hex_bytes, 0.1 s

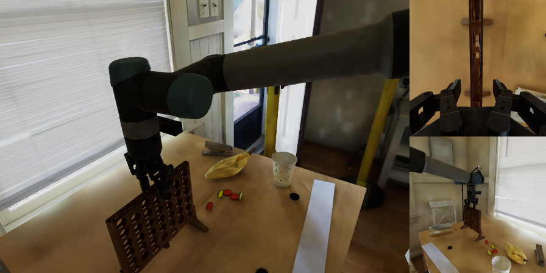R -147 394 480, 0 100 0, 81 0 -58, 48. Camera 633, -3 47 88, 100 6 0

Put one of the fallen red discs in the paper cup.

7FE8017B98008008006F8
